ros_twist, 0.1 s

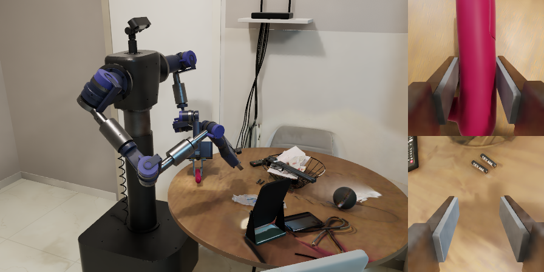R 527 -45 124, 37 53 -76, 52 -80 -30, 36. L 304 -34 33, 19 -46 -87, -92 -40 1, 29. Camera 937 -1678 887, -32 88 -34, 94 34 0

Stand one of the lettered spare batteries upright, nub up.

right_twist: {linear: {x: 0.084, y: -0.056, z: -0.016}, angular: {x: -0.07, y: -0.87, z: 1.06}}
right_gripper: {position: 0.034}
left_twist: {linear: {x: 0.004, y: 0.009, z: -0.047}, angular: {x: -0.01, y: 0.04, z: 0.03}}
left_gripper: {position: 0.000}
